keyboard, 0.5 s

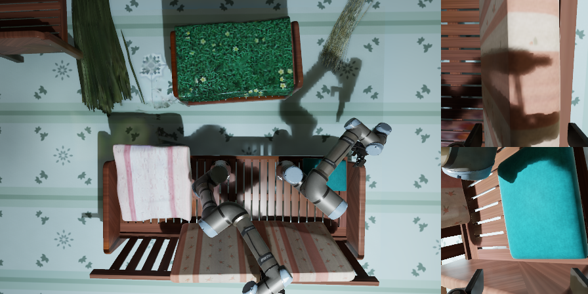R 765 1632 -128, -15 76 -63, 19 65 74, 87. L 169 1376 -743, 0 100 4, 0 4 -100, 87. Camera 1898, -4 100 -2, 100 4 0

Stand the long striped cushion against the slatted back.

L> a14 r45 w45 k6
